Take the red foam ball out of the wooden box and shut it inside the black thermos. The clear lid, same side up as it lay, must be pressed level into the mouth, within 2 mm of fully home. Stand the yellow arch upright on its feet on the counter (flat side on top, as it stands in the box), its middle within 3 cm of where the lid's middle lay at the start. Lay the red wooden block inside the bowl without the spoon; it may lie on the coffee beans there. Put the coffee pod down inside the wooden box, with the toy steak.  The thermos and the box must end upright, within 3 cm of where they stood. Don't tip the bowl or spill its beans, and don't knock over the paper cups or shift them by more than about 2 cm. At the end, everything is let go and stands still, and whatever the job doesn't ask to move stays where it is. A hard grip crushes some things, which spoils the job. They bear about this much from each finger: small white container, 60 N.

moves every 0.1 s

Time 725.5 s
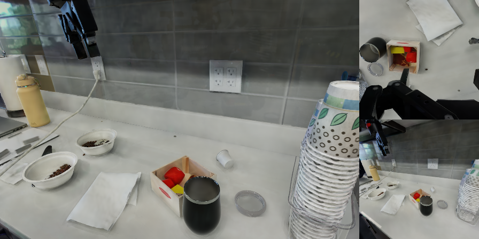C524 R449518375517598498436513576084e404447261

R503511501503503500486
R505522501506505500486
R509546496508513501488
R512566488508519503500
R516578483508524504500
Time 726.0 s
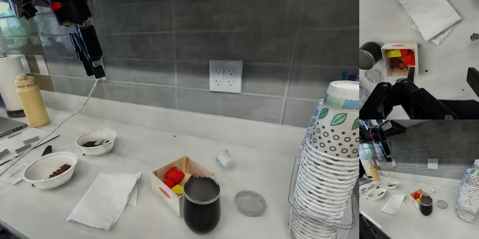C524 R451531376516599502444508583069e404447262

R519582480508526505500
R525580484508529505500
R530578489507531506500
R536570495506538508500
R538564500504544510500
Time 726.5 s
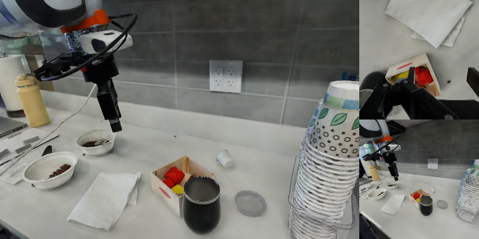C524 R461559370510599505479497598069e407445269

R541557505502552512500
R542552509501557514500
R545547514500561515500
R547543519500563516500
R552540522500563516500
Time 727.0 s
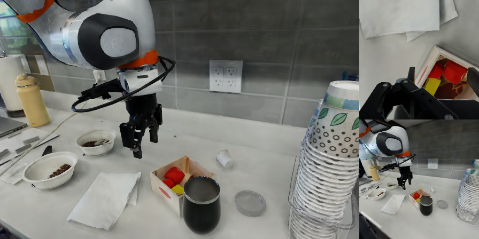C524 R477576370497600504549498587069e423443289

R555538524500564516500
R550533522499556514500
R544528520499548512500
R529518516499532508500
R516510512500519505500
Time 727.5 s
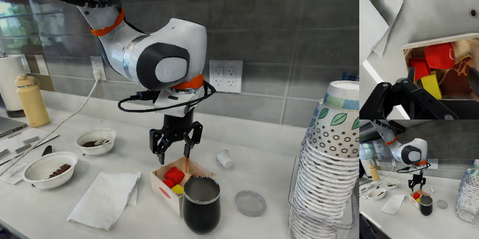C524 R493587375486599507589509545069e443447301

R506503509500510502500
R502498506501505501500
R501497504501504500500
R501497503501503500500
R500497502
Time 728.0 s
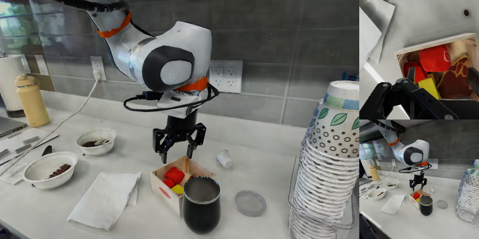C524 R494588377485599508591510540069e445447302

R500498501
R499498501
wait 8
R500500498
R499501498
R501509501
R503517504502500499500
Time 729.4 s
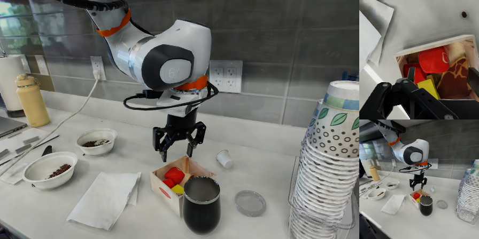C524 R494587377486599509592509539069e445448302

R501528504
R499538503500500500500
R496540501
R495538502
R496532502499500501500
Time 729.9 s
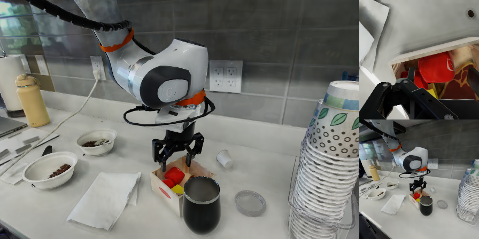C524 R493597378486599510592509538069e450450306

R497528502
R499520501
R501514501
R502509501
R503507501
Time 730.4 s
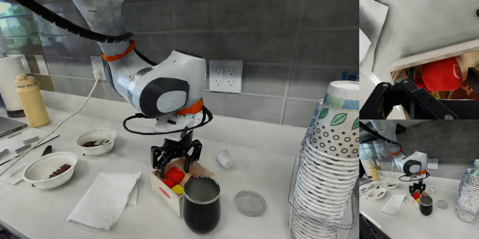C524 R491601378485598510592510538069e452452308

R503506501499499500460
R503506501499499500460
R503505501499499500460
R503504501499499500460
R500493497498499501460
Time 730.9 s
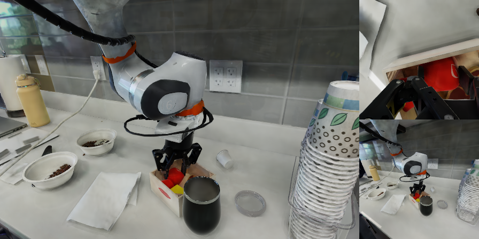C524 R492602378486599509592510539047e453452309

R498481493497500502460
R499461491497500502460
R500442490497500501490
R501423489497498498490
R500411488497497496490
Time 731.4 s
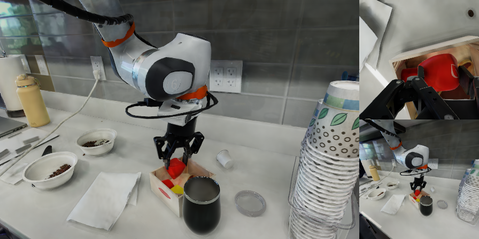C524 R493590378485599506591512539047e447449304

R506413476498496493490
R512420465499496491490
R519445444498496491490
R522469427497496492490
R523492415496494494490
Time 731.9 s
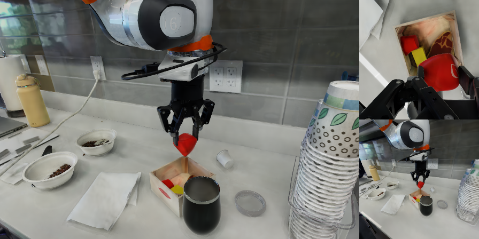C524 R502568366495600504591503541047e432443291

R523504412496494495490
R518508425497494496490
R513507440498494496490
R505503463499495497490
R499499479500495497490
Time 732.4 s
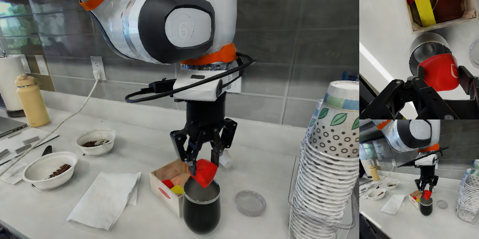C524 R510572344499600499590502544047e429442286

R496496489501496498490
R495495492501496498490
R495495492501496499490
R495495492501496499490
R496496493501497499490
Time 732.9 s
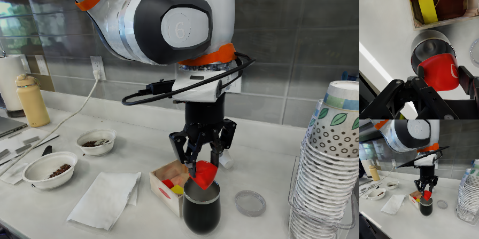C524 R510571343500600499589501546047e428442285

R497497495
R497498498
R498500501
R499501503
R500501503
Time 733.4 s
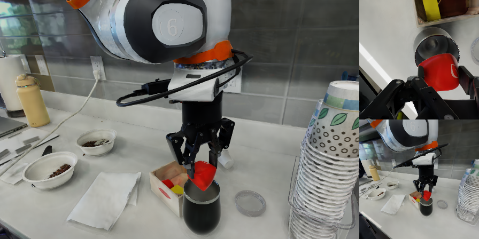C524 R509570341501600500588499548047e425442284

R500501503
R501501502
R501501502
R501501502
R501501501
R501501501
R502501501
R504507503500500499490
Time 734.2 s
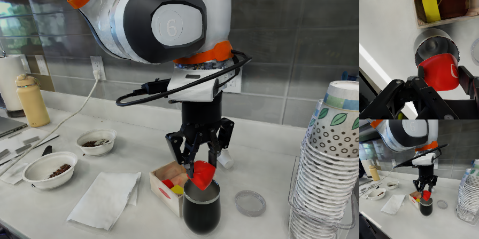C524 R509570341501600500588499547047e425442284

R506512505
R504520504
R502527501
R499528498
R497528496499501501490
